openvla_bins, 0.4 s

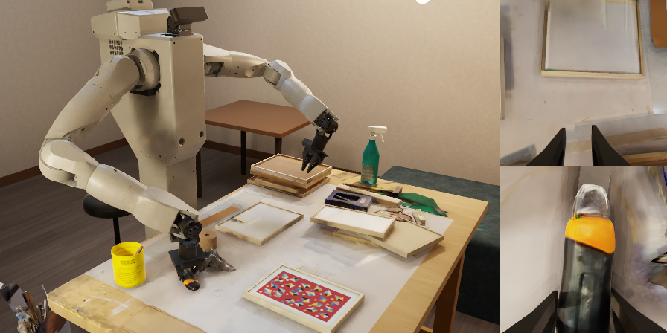R -206 348 1642, -12 83 54, 88 -16 44, 41. L 230 12 2100, -45 89 -6, -78 -36 51, 21. Camera 906, 0 -94 -34

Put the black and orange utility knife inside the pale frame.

129 128 128 128 128 127 99 128 127 129 129 128 129 63
